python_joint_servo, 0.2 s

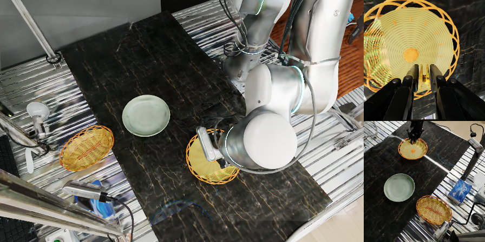R joints 57 -23 2 113 -7 28 69, 358 316 110, -7 -30 -95, -10 -95 31, 14. Camera 611 507 894, -24 -39 -89, -88 47 3
arm.servo_j([0.991, -0.396, 0.029, 1.970, -0.120, 0.487, 1.200])
arm.gripper.move(0.014)

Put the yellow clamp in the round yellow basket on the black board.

arm.servo_j([0.988, -0.389, 0.038, 1.970, -0.113, 0.489, 1.195])
arm.gripper.move(0.000)
